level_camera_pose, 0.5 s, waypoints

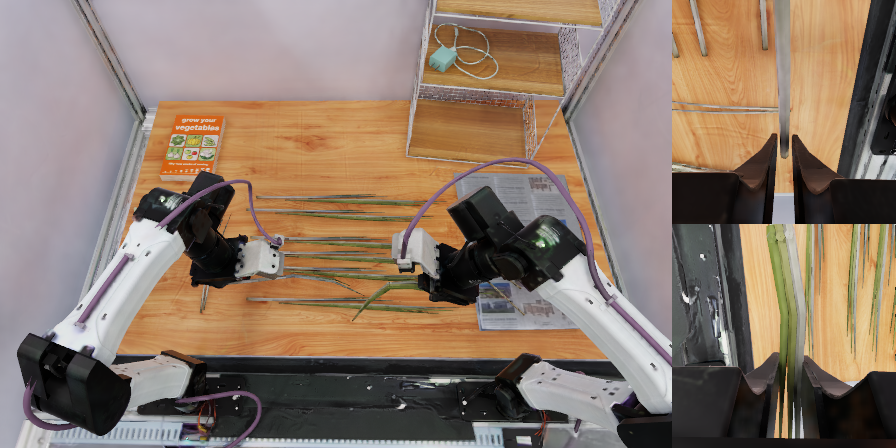R 153 753 305, -56 83 7, 10 -1 100, 13. L -225 803 349, 23 97 -1, -4 0 -100, 6. Camera 960, -2 86 50, 100 2 0
R538688326444583507510499600013 L444701337523597499496500400006

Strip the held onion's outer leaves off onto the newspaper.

R543685325450587504510501600011 L442700335523597497495498400004
